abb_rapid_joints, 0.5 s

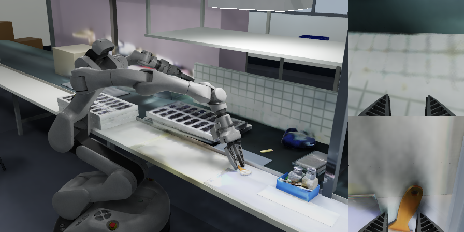R joints 50 7 -137 -37 7 12 61, 742 -87 18, 44 -27 -85, 51 86 -1, 34. L joints 117 28 -89 -165 53 -23 -70, 298 560 228, 67 58 -46, -72 67 -20, 43. Camera 974 -1606 810, -32 88 -34, 94 34 0
T_ROB_R: MoveAbsJ [49.5,7.4,-137.2,-36.7,7.3,12.0,60.6], vmax, fine, tool0;
T_ROB_R: g_MoveTo 33.9;
T_ROB_L: MoveAbsJ [117.4,27.7,-89.1,-164.5,53.1,-23.3,-70.3], vmax, fine, tool0;
T_ROB_L: g_MoveTo 43.1;

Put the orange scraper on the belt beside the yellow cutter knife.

T_ROB_R: MoveAbsJ [49.1,7.0,-135.7,-36.8,6.1,11.7,61.1], vmax, fine, tool0;
T_ROB_R: g_MoveTo 29.2;
T_ROB_L: g_MoveTo 43.2;
